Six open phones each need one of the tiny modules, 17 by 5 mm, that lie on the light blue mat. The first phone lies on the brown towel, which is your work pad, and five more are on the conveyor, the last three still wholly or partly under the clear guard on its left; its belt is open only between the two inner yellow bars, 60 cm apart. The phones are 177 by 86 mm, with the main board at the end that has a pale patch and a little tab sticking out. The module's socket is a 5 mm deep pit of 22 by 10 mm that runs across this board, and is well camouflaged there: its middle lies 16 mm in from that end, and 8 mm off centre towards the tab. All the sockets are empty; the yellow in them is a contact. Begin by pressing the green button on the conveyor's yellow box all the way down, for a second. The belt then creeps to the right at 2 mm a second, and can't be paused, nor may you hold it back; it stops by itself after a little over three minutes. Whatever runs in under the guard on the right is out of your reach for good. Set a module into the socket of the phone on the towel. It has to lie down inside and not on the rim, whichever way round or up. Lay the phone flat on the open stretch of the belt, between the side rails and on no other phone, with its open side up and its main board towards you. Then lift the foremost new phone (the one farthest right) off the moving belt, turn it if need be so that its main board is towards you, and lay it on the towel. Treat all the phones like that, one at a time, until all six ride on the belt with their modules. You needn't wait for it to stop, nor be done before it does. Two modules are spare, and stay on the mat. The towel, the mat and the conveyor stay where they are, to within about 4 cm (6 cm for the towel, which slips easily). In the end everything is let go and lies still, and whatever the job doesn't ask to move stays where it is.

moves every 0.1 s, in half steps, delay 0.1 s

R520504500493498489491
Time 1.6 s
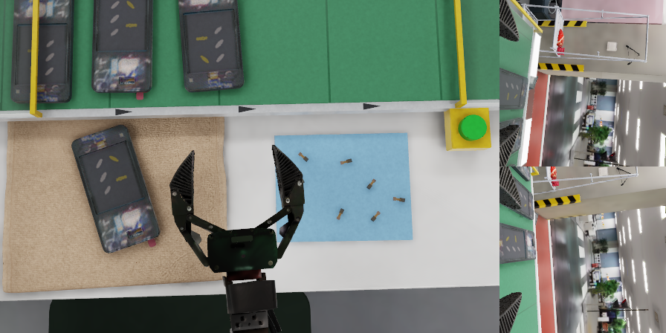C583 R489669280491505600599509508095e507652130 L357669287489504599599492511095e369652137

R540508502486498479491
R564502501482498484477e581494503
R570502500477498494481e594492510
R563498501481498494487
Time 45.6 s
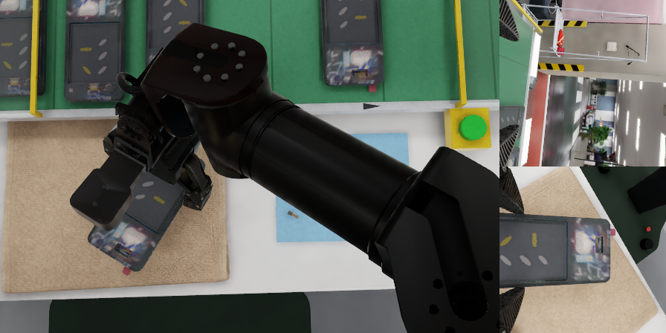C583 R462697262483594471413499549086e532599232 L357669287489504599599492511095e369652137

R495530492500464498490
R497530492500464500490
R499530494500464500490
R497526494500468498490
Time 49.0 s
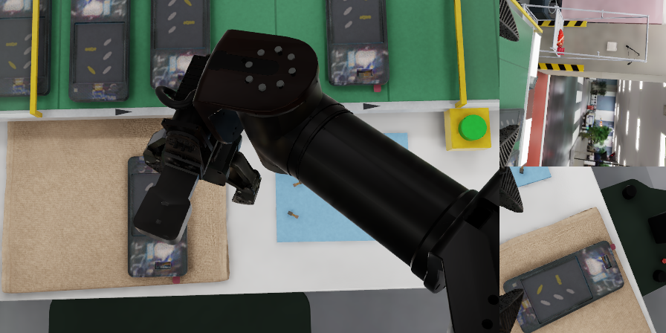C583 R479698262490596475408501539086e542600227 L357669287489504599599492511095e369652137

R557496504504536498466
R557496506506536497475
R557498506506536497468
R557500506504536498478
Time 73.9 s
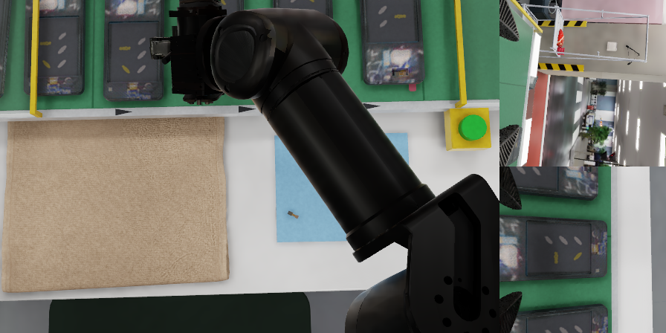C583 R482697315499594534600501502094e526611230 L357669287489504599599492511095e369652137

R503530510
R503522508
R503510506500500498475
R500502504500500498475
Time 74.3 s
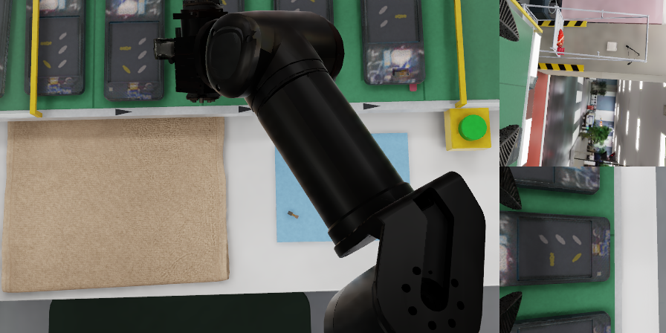C583 R482703316499594534600500501093e522612231 L357669287489504599599492511095e369652137

R498498502500500500479
R502496500500500500485
R502496500500500500484
R500496500500500500484
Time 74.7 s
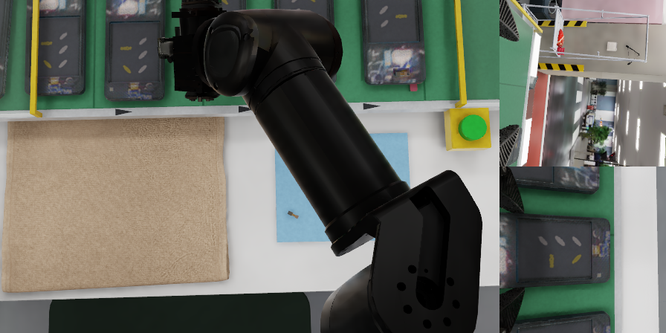C583 R482703316500594534600500501086e522612231 L357669287489504599599492511095e369652137

R497480494
R495464489
R486454465
R478454444
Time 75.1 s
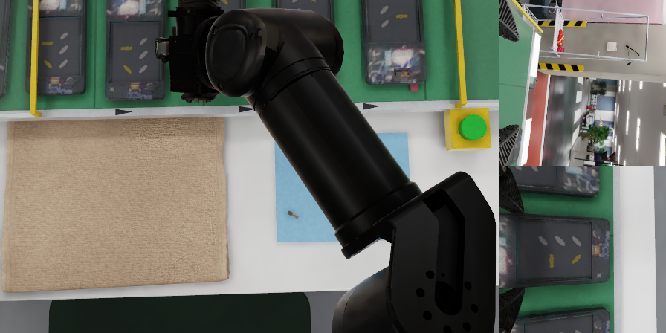C583 R482698314501594534600499500086e525612230 L357669287489504599599492511095e369652137

R470470433
R468482431
R472490429
R481492456
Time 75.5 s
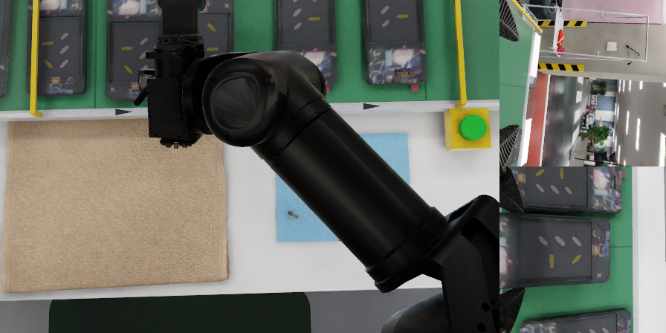C583 R478693301501594534600499500086e535616225 L357669287489504599599492511095e369652137

R481496458
R482496446
R472500427
R481498452
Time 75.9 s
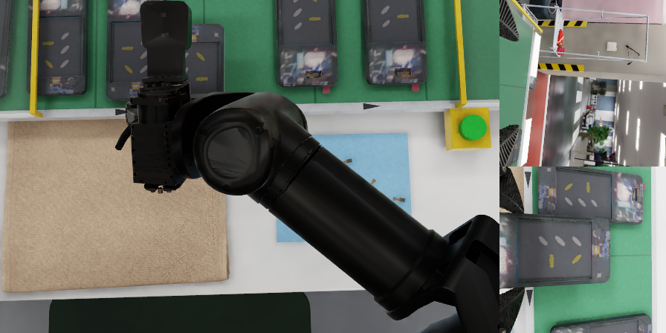C583 R474692290501594534600499500086e539620220 L357669287489504599599492511095e369652137

R483500454
R482500444
R472504429
R483502454
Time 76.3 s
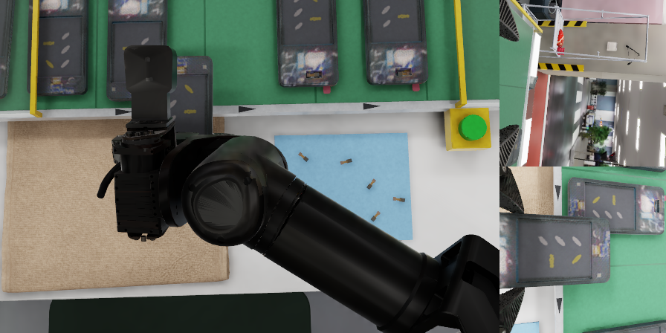C583 R470692279500594534600500500086e542623216 L357669287489504599599492511095e369652137

R485504453e515496492
R484502443e517496492
R476504426
R483502452
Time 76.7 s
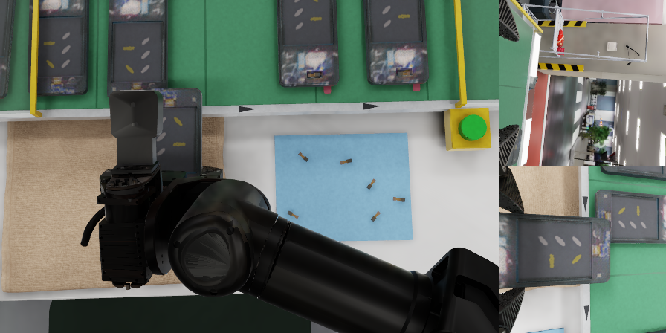C583 R467693268500594534600500500086e544625214 L357669287489504599599492511095e369652137

R483510452
R484516445502498500490e505504493
R478522432e505502493
R484530447
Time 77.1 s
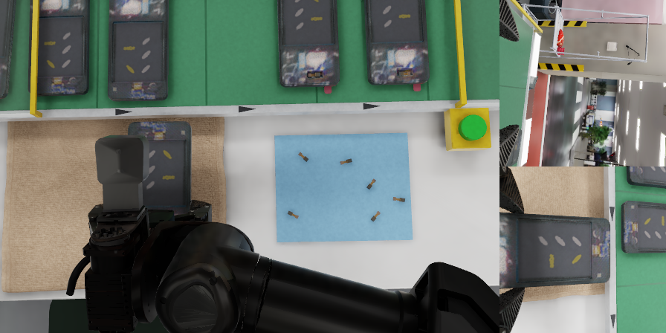C583 R463696257500594534600500501086e545627211 L357669287489504599599492511095e369652137

R488536463
R488538467
R490522481
R495520492e499490510
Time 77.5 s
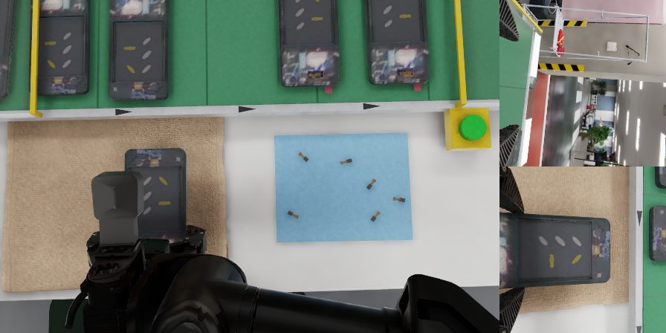C583 R461702249500594534600499502086e544630209 L357669287489504599599492511095e369652137

R498522500e500488514
R502522500
R500516500
R496514500
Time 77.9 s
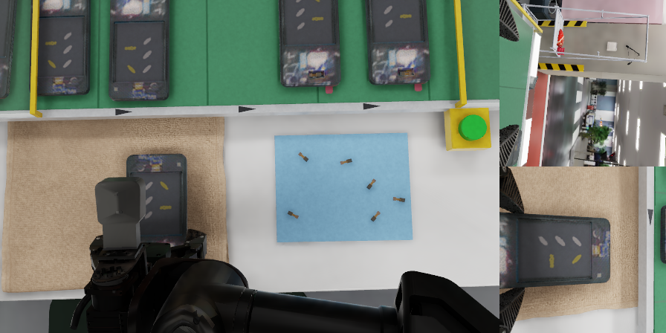C583 R461706249500594534600500502086e544629210 L357669287489504599599492511095e369652137

R496512498
R498512500e499490510
R498514500e499488512
R500512502
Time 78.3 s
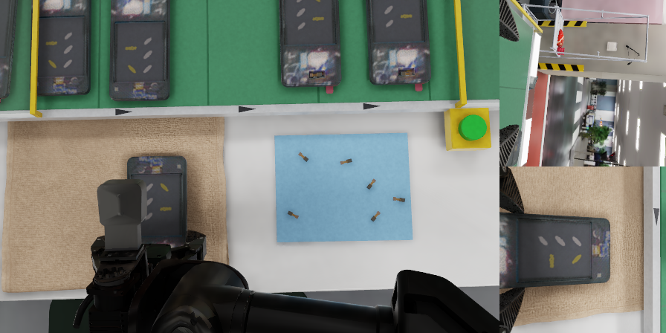C583 R460709248500594534600500502086e543629211 L357669287489504599599492511095e369652137

R498506502500500500514
R498500504500500502509
R498498502500500502508
R500498502500500500505
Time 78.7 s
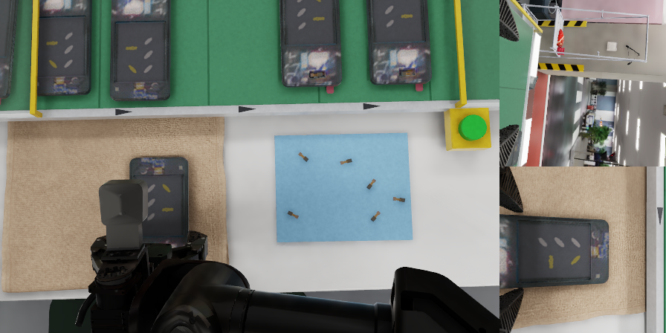C583 R460710248499594534600500502091e543628211 L357669287489504599599492511095e369652137

hold
hold
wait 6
R506484503500496500500
R515470508500492500500
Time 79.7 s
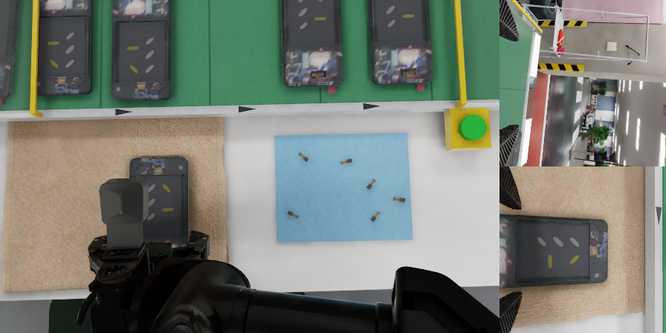C583 R460710248499594533600500503094e544627212 L357669287489504599599492511095e369652137

R537456522502486500500
R551450528502478500500
R563458537502476500492
R563470537500476500492
